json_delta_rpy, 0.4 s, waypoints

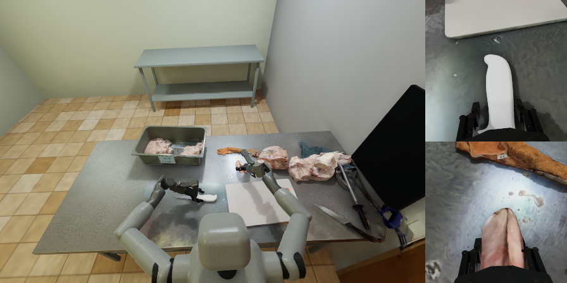R 667 -173 24, 64 31 -71, 44 -90 0, 51. L 444 114 21, -6 -79 -62, -100 7 0, 54. Camera -113 27 1123, 69 0 -72, -4 -100 -3

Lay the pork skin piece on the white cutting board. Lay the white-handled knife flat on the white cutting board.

{"right": {"position": {"x": -3.0, "y": -3.2, "z": 37.5}, "rotation": {"roll": -0.1, "pitch": 0.3, "yaw": 0.0}, "grip": 0.15}, "left": {"position": {"x": -1.1, "y": -3.8, "z": 41.2}, "rotation": {"roll": 0.0, "pitch": -0.1, "yaw": 0.0}, "grip": 0.18}}
